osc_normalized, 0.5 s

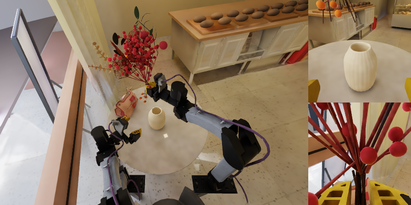R 395 101 330, 60 80 3, 80 -60 0, 16. L 242 180 196, 70 -71 -8, -71 -71 1, 88. Camera -121 50 820, 63 3 -77, 1 -100 -3

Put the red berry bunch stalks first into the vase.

[-0.064, -0.072, -0.369, -0.003, 0.005, 0.000, 1.00, 0.000, 0.000, 0.000, 0.000, 0.000, 0.000, -0.92]
